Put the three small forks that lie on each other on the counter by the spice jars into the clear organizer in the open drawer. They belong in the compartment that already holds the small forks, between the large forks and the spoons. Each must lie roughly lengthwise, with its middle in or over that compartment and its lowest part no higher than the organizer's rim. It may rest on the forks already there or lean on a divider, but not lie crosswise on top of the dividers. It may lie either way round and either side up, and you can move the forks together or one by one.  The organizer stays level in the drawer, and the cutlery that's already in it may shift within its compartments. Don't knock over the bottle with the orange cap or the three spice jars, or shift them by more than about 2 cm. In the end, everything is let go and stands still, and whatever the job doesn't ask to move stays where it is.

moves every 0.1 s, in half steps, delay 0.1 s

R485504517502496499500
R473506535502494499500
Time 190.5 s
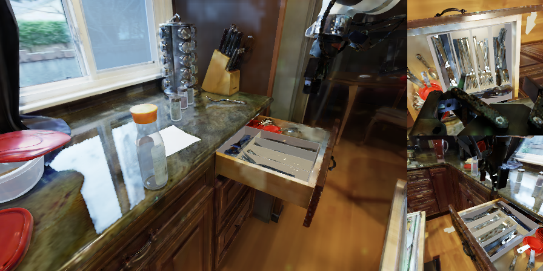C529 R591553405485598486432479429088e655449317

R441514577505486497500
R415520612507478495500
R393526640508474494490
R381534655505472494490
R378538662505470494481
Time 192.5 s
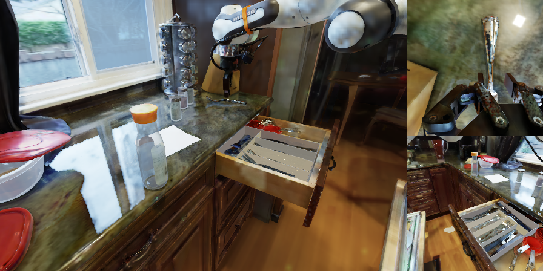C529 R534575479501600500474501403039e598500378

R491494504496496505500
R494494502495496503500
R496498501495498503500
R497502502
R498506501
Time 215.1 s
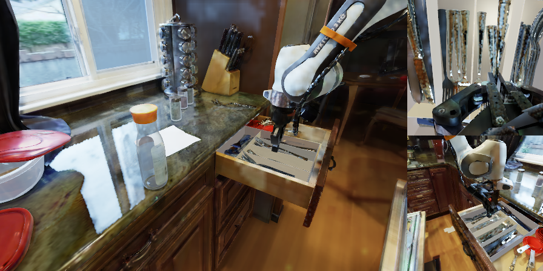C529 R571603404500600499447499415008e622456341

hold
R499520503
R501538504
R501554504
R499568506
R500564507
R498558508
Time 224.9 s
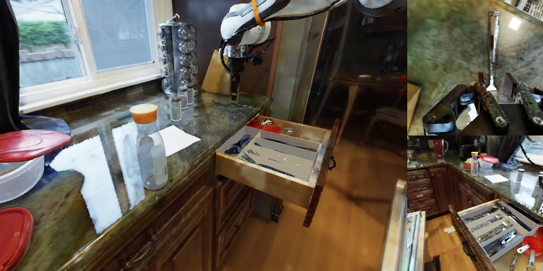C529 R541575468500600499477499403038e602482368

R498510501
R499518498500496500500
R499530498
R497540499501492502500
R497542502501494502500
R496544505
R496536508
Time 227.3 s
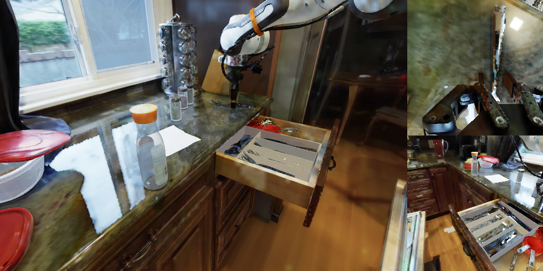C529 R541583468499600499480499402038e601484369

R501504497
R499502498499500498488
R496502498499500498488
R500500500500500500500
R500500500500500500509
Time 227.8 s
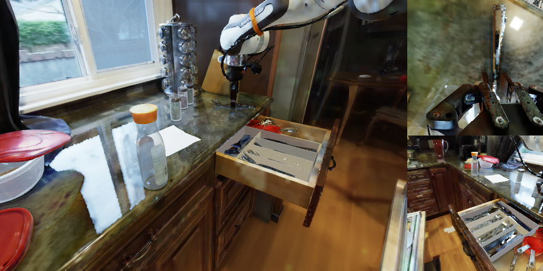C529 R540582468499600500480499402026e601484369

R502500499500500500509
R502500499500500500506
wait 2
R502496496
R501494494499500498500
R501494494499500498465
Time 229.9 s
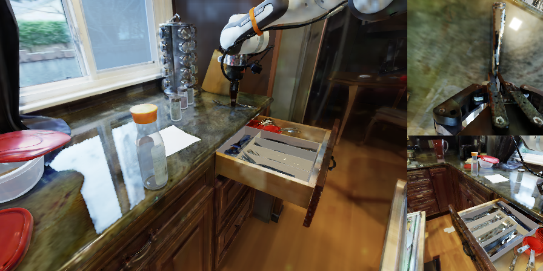C529 R540582467500600499480498402006e601484369

R498450501
R498452504
R496460505
R496474508
R496484508
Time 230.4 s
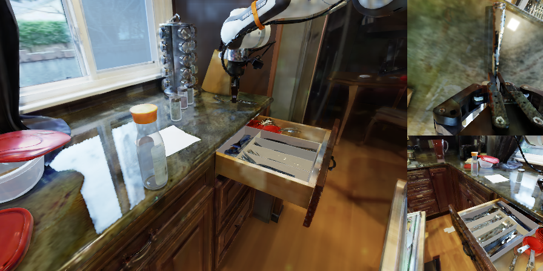C529 R541578467499600498480498402006e602483368

R497488507
R499492506
R499496503
hold
hold
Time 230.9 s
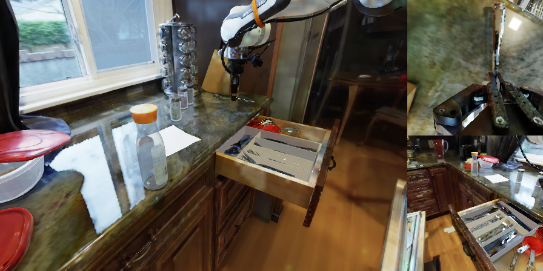C529 R540576468499600499480499402006e602482368

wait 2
R501484497
R501468494
R520456459500508500495
R538448425500516500495
R561464380497522499495
R577480347498524501495
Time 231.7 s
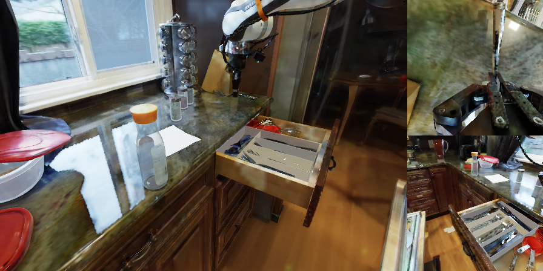C529 R542570464501600499477499403006e604477364

R586494329499526503495
R591502318501526504495
R594506313501526504495
R593504314503526505495
R592506317505528507495
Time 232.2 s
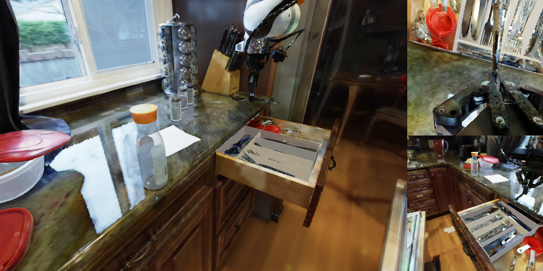C529 R557568435503600497461499408006e619459346

R590506321505528507495
R580538335504528509494
R572568351504526509495
R551612392506522508495
R532642427505516507495
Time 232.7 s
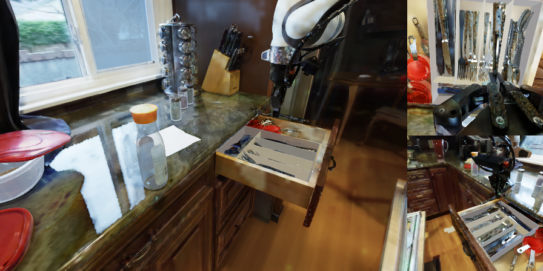C529 R570574410502600497448499415006e635451333

R515648463505510504495
R501646484503508505495
R492614498502506503495
R488586504501504504495
R487550506
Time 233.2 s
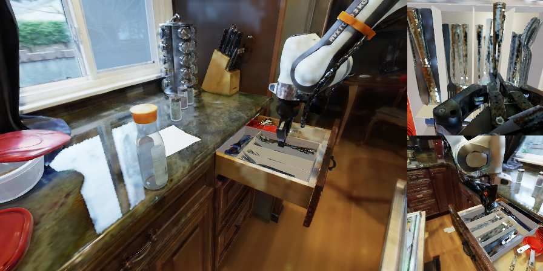C529 R575598402502600499443500418006e629453337

R486524507502502506495
R484506509502502506495
R484500509502502506495
R485500506502502506495
R486500505502502506495
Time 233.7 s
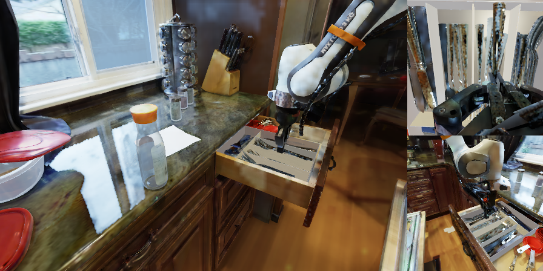C529 R575603402502600499443500418006e624454339

R489502505
R495502503
R499504503
hold
hold
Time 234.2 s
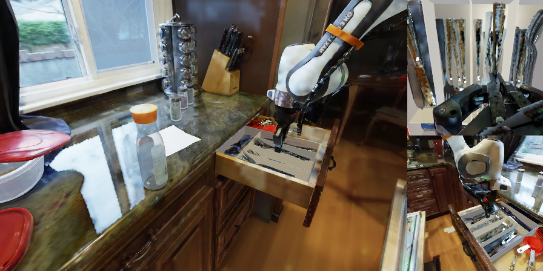C529 R573603403499600499443499418006e624455339

hold
hold
hold
hold
hold
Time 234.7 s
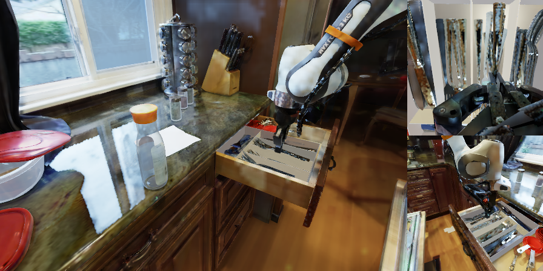C529 R573603403499600499442499418006e623455340

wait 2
R498516501
R497534502
R498550504
R499562503
R501556504
R499546506
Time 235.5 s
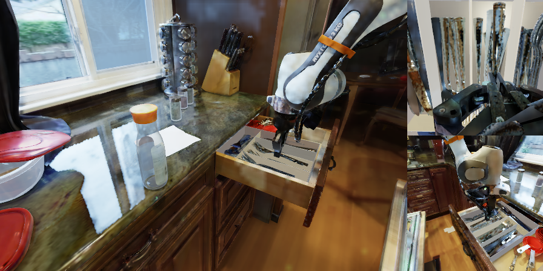C529 R573610402499600499442499418006e619457342

R497530507
R496518505
R496510505500500500515
R498504504500500500515
R499502503500500500513
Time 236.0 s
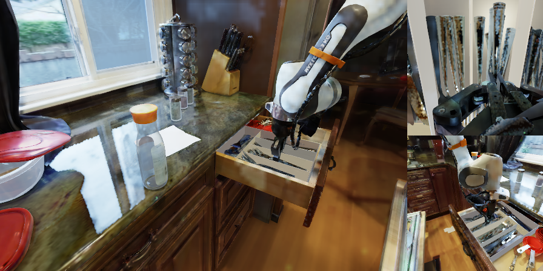C529 R573614403499600499443499418016e615459345

R498502501500500500505
hold
hold
hold
hold
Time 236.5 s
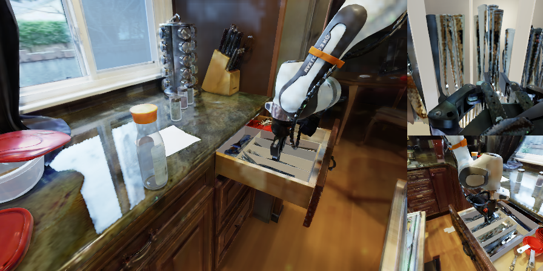C529 R573614403499600499443499418021e616459345

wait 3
R500478500
R500456500
R502410499
R507370495
R510338490499502498539
R513324486499502498539
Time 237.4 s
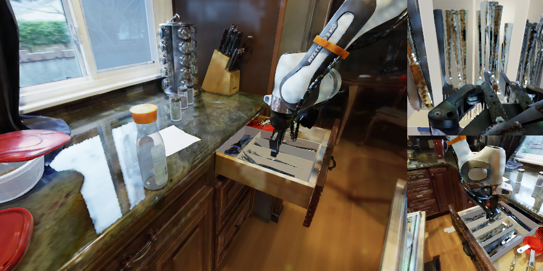C529 R571602406499600500444499417024e622456341

R516346481499502498540
R518374480498502497540
R521422481499504496540
R521460485500504493538
R522486490500504493529
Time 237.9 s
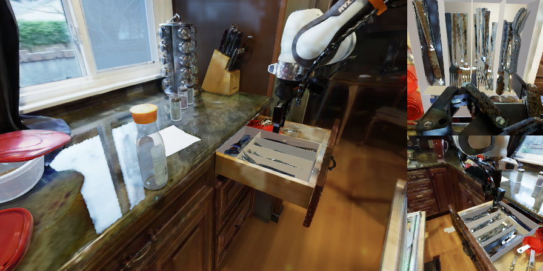C529 R570581404496600499444497417066e637450331

R520496491500504493521
R520498491500504493513
R520498491500502493500
R516498491
R510496493
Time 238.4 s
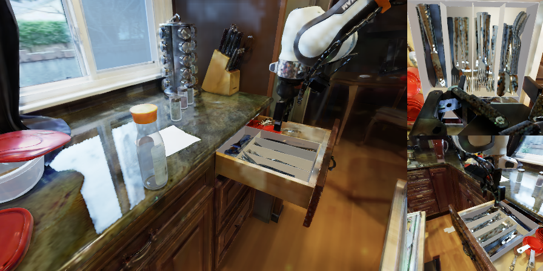C529 R572581404499600499443499418088e638450330

R505494494
R504494495
R502496496
hold
hold
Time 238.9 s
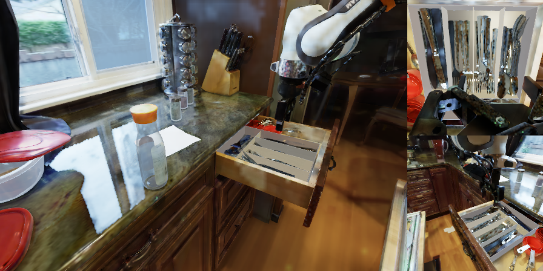C529 R573580403499600499443499418088e639450330

hold
hold
hold
hold
hold
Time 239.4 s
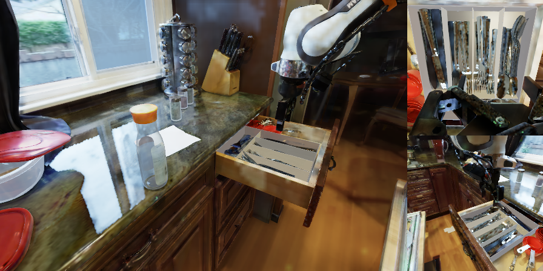C529 R573580403499600499443499418088e640450330

hold
hold
hold
hold
hold
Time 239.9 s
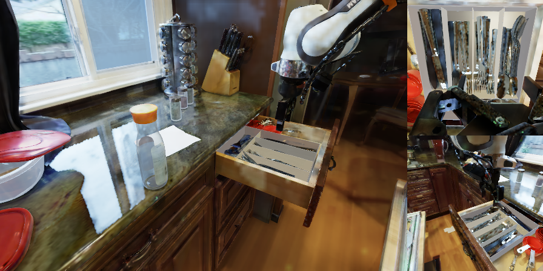C529 R573580403499600499443499418088e640450330

hold
hold
hold
hold
hold
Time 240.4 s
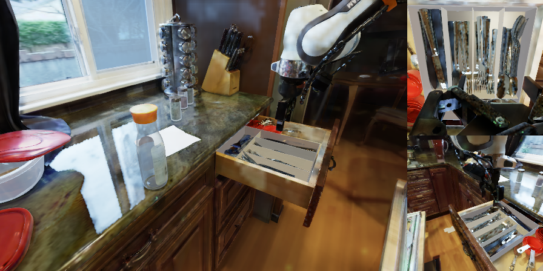C529 R573580403499600499443499418088e640450330

done
